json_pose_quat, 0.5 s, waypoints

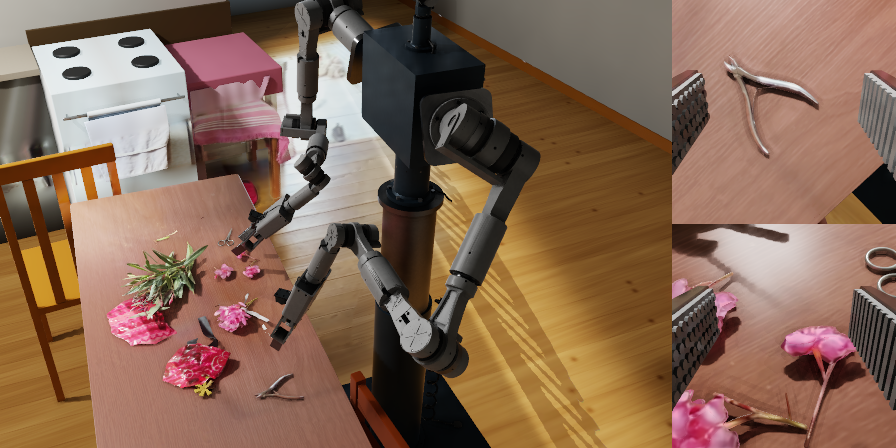R 376 -273 63, 62 -36 -69, -50 -86 0, 57. L 400 217 158, 27 -26 -92, -70 -72 0, 65. Base. Camera 714 1366 1261, -29 -77 -56, -94 35 0
{"right": {"position": [0.376, -0.273, 0.063], "rotation": [0.102, 0.888, -0.241, 0.379], "gripper": 0.057}, "left": {"position": [0.400, 0.217, 0.158], "rotation": [0.072, 0.909, -0.369, 0.180], "gripper": 0.065}, "base": [0.000, 0.000, 0.000]}

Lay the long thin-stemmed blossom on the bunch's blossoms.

{"right": {"position": [0.366, -0.296, 0.050], "rotation": [0.102, 0.887, -0.243, 0.380], "gripper": 0.060}, "left": {"gripper": 0.066}}
